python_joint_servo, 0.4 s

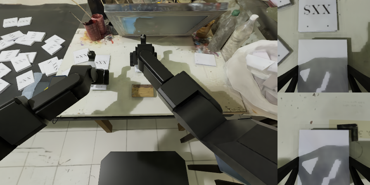R joints -39 -9 35 -53 -14 -32 62, 698 1 28, 49 0 -87, 2 -100 0, 87. L joints 30 -35 -53 95 46 44 -58, 587 227 33, 50 0 -87, -2 -100 -1, 87. Torso joints 78. Base. Camera 219 26 527, 50 0 -86, -1 -100 0
right.servo_j([-0.689, -0.161, 0.603, -0.922, -0.249, -0.558, 1.080])
right.gripper.move(0.087)
left.servo_j([0.525, -0.617, -0.928, 1.658, 0.799, 0.761, -1.007])
left.gripper.move(0.087)
torso.move(0.078)
base.move(0.000, 0.000, 0.000)

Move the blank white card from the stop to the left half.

right.servo_j([-0.690, -0.161, 0.603, -0.908, -0.254, -0.558, 1.077])
right.gripper.move(0.081)
left.servo_j([0.519, -0.617, -0.925, 1.651, 0.804, 0.755, -1.005])
left.gripper.move(0.081)
base.move(0.000, 0.000, 0.001)
